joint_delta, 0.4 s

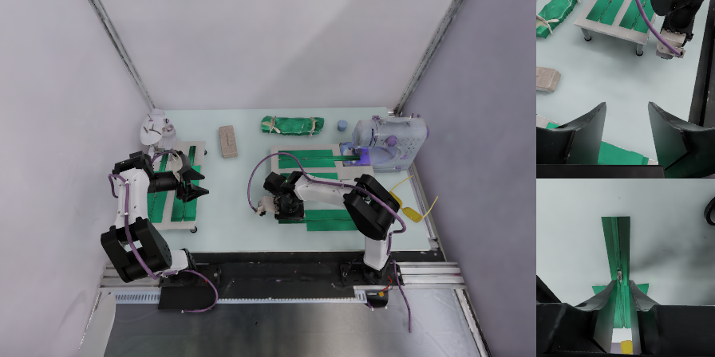R joints 52 108 71 -51 -1 -38, 206 -69 29, 1 3 -100, 100 0 1, 16. L joints 20 77 63 -77 69 91, 247 246 212, 33 -88 -35, -94 -35 1, 54. Camera -183 19 958, 51 2 -86, 0 -100 -2

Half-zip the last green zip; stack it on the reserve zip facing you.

R502504501496488503500
